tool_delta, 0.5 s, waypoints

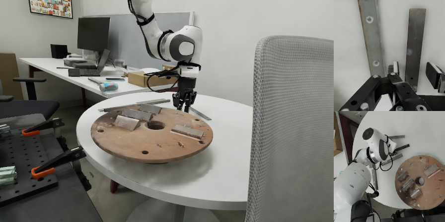R 94 277 758, -1 100 0, 72 1 70, 41. Camera 298, 3 34 94, 100 -9 0

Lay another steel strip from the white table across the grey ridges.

R501502507499501500499
